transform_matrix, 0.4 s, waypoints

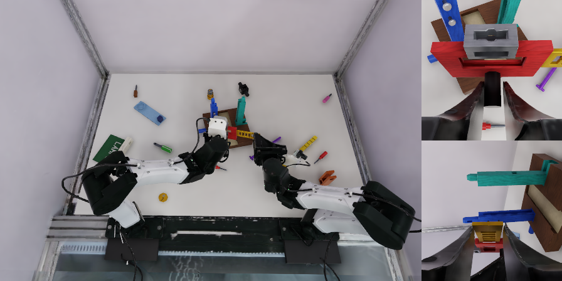R 278 -127 182, 99 -3 -12, -13 -8 -99, 32. L 296 0 148, 89 -28 -35, -26 -96 11, 18. Camera -185 27 990, 49 1 -87, 1 -100 -1
right matrix: -0.018 -0.127 0.992 0.278 -0.997 -0.078 -0.028 -0.127 0.081 -0.989 -0.125 0.182; gripper: 0.032
left matrix: 0.365 -0.256 0.895 0.296 0.009 -0.960 -0.279 0.000 0.931 0.110 -0.348 0.148; gripper: 0.018

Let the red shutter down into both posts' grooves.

right matrix: -0.009 -0.126 0.992 0.278 -0.996 -0.082 -0.019 -0.124 0.084 -0.989 -0.125 0.184; gripper: 0.000
left matrix: 0.365 -0.258 0.894 0.296 0.011 -0.960 -0.281 0.000 0.931 0.112 -0.348 0.149; gripper: 0.000
